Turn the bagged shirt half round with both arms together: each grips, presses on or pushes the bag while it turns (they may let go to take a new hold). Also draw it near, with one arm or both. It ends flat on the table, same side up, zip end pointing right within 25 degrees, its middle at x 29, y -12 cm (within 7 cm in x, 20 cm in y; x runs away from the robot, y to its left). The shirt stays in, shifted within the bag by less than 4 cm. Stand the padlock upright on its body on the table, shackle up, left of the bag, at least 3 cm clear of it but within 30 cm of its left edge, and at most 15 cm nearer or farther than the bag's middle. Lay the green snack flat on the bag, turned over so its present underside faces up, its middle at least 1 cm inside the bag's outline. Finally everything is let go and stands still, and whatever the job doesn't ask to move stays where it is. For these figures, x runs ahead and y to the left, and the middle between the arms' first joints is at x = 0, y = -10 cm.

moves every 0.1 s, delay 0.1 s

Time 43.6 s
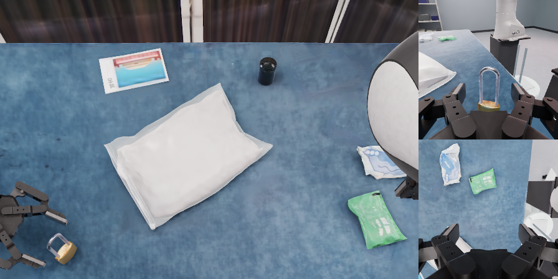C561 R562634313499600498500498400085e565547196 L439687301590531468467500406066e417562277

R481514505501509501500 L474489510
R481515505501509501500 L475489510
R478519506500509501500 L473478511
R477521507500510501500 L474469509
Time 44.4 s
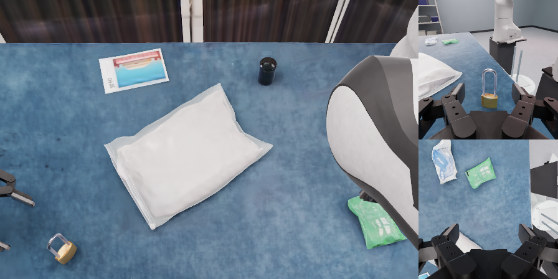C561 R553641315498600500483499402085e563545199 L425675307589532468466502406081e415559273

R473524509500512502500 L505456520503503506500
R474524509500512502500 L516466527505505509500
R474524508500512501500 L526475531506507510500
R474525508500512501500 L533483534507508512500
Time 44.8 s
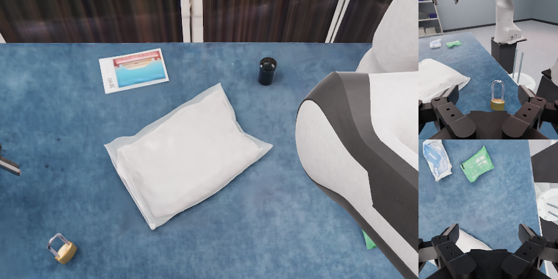C561 R547646316497600500472500404085e562544203 L426664315586540467462504408085e418554268

R473525508501512502500 L535489536507508512500
R473526508501512502500 L534491536508507512500
R480520506500509502500 L523493525505505508500
R480520505500509502500 L522493525505504508500
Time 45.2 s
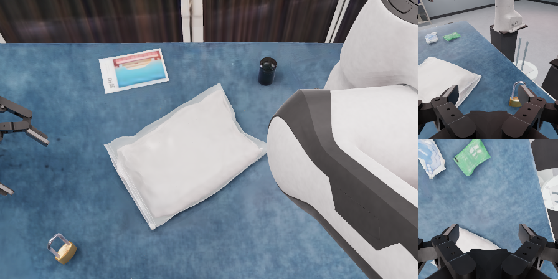C561 R541651318497600502462500408085e561543208 L436662326577552463453507412085e424552267

R479521506500510502500 L522493527506504509500
R476523507500511502500 L526493531507505511500
R474526506500512502500 L531494534508507513500
R473528507500512502500 L533495536508508513500
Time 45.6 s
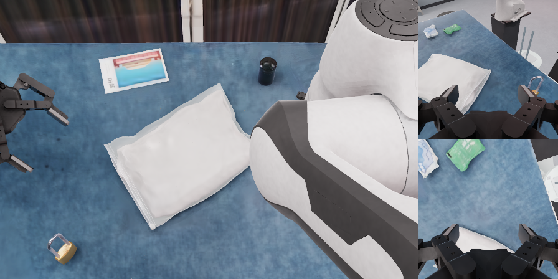C561 R536656319497600502453501412085e559541212 L442661335569562463447509416085e428551267

R474528506500512502500 L532497535508508513500
R474529506500512502500 L530502534508507513500
R474529506500512502500 L529506534508507513500
R475528506500512502500 L526510532508507512500
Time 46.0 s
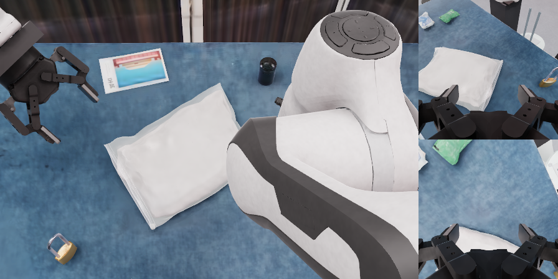C561 R530662320497600504444501417085e558540219 L451661347557574465438510422085e433551268

R475529506500512502500 L526515533507507512500
R475529506500513502500 L526521535507507512500
R476528507500512503500 L525523534507506511500
R477529507500512503500 L526527534507507511500
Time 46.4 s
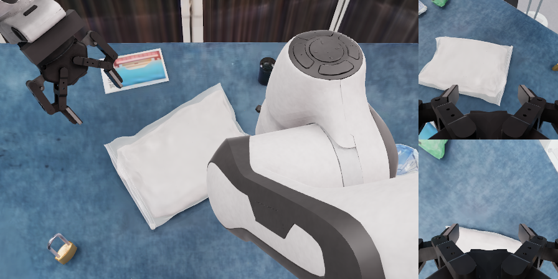C561 R525668321497600505436501423085e556540225 L458663355546583468431510428085e437553270

R478529508500513502500 L526530534507507512500
R478529508500513502500 L525530533506506512500
R479529509500512502500 L525533533507506512500
R481529511500511501500 L524534532507506512500
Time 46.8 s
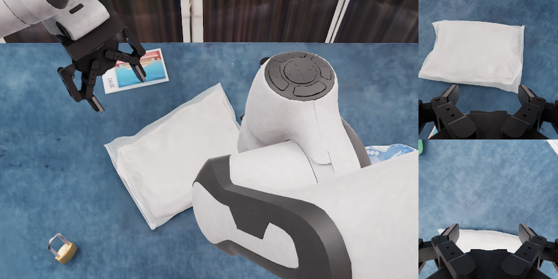C561 R519675321495600506427501431085e555540233 L465671365533591473424508435085e441557276

R482528512500511501500 L522533530506505511500
R485523511500509501500 L517527523504503509500
R486520510500507502500 L514524520504502507500
R488517510500506502500 L510521517503502506500
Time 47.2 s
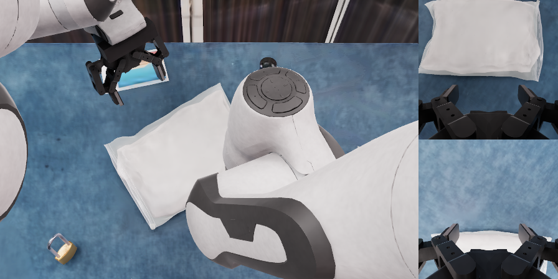C561 R515682322496600507421501439085e554541242 L472680373521595478419504442085e446562282

R490515509500505502500 L508519514503501506500
R491514508500505501500 L507517512502501505500
R491512508500504501500 L507515510502500505500
R491511507500503501500 L506514509501500505500
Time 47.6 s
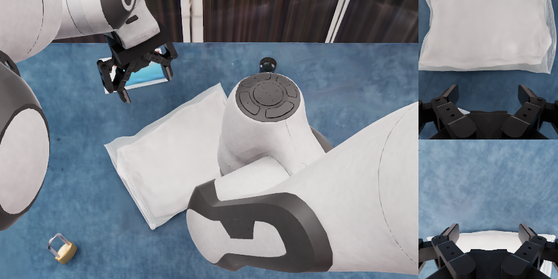C561 R514684323496600507418501442085e554541246 L473683376517597481417503445085e448565284

R492510507500503502500 L506513508501499504500
R492510507500503502500 L505512508501499504500
R492510507500503502500 L505512508501499504500
R493510506500503501500 L504511507501499504500
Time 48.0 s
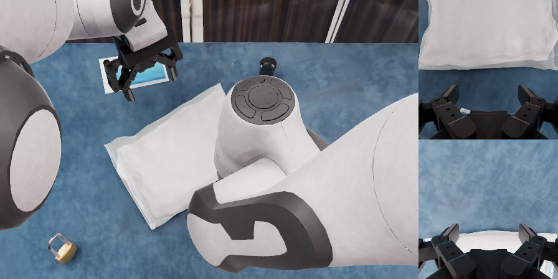C561 R513686323496600508417501444085e554542249 L475686378514597482415502447085e450566286

R494508506 L503509505501498503500
R495507506 L501508504500498503500
R495506506 L500506503500498503500
R496506506 L499505502499498503500
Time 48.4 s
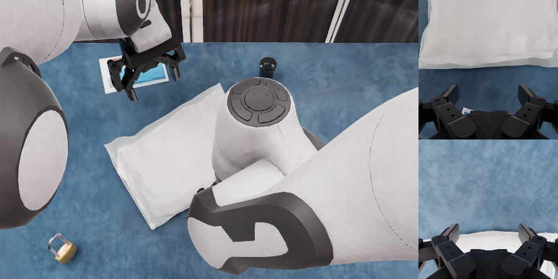C561 R512687323496600508416501445085e554542250 L476687379513598483415502447085e450567286

R496506506 L500505502499497502500
R496505505 L500505501499497502500
R497504504 L500505501
R498503502 L500504500
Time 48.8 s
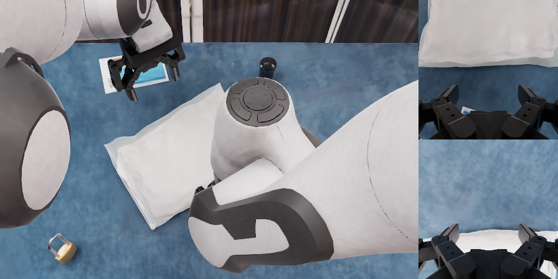C561 R511688324495600508416500446085e554543252 L476688379512598483416501446085e451568287

hold
hold
R500498499
R501497499 L499498499
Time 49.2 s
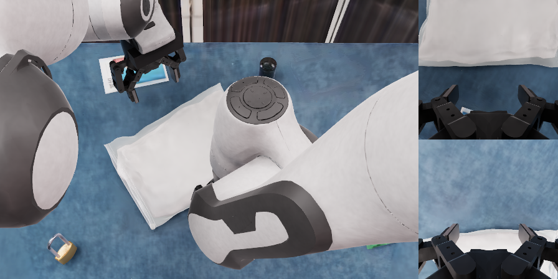C561 R511689325495600507416500446085e554543254 L476689380511598483416500445085e452569287

R501497500 L499498499
R502498500
R502498500
R502498499
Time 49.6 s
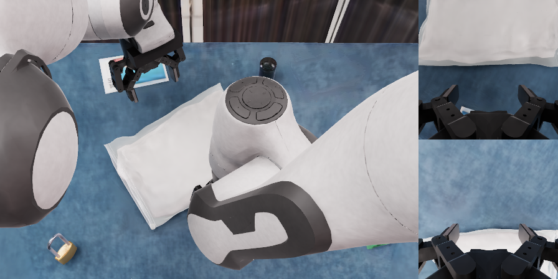C561 R511688325495600507416500446085e554543254 L475688380511598483416499445085e452569287

R502498499
R502498499
R502498499
R502498499
R502498499
R502498499
R502498499
R502499499
R502499498
R502500497
R501501497
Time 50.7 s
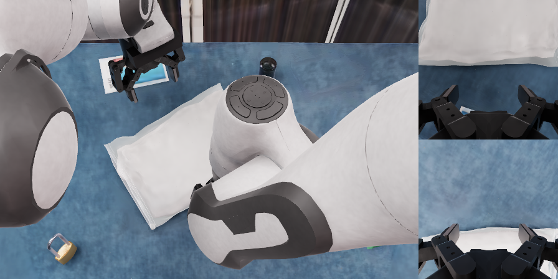C561 R511688325495600508416500446085e554543253 L475688380511598483416499445085e451569287

R501501498
hold
hold
hold
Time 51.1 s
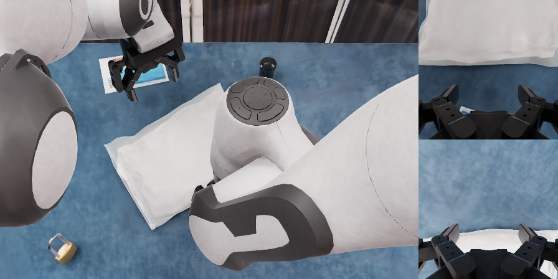C561 R511688325495600508416500446085e554543254 L475688380511598483416500445085e451569287

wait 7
R499515500 L501516498
R499529501 L502531497
R498530501 L502530497
R494540501498500503500 L502538499
R491544501498500504500 L503540502
